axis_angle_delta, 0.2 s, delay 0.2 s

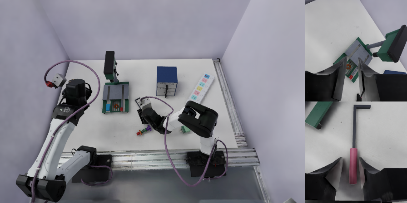R 275 30 20, 74 44 -51, 50 -87 -1, 36. L 288 314 278, 81 39 -44, 58 -64 50, 25. Camera -184 -2 954, 51 -2 -86, -3 -100 1

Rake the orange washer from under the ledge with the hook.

right position: 0.7 0.4 0.6; rotation: 0.76 -0.63 0.14 1.0; gripper: 3.6
left gripper: 2.5
